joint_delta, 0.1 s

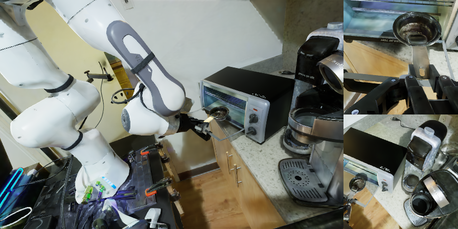R joints -43 3 37 -163 148 140 6, 428 20 147, 75 29 -59, 35 -94 -1, 24. Camera 273 -509 588, 6 84 -54, 93 -25 -28

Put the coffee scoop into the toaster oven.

R499578486534534503423476
